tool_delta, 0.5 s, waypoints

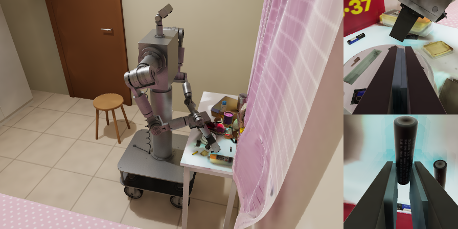R 286 1110 1228, 45 88 13, -27 0 96, 9. L 224 1070 1357, 39 30 -87, -92 1 -40, 0. Base. Camera 1138, 0 56 83, 100 0 0

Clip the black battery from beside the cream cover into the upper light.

R474538462478499459491 L496499499499497499500 B500500500
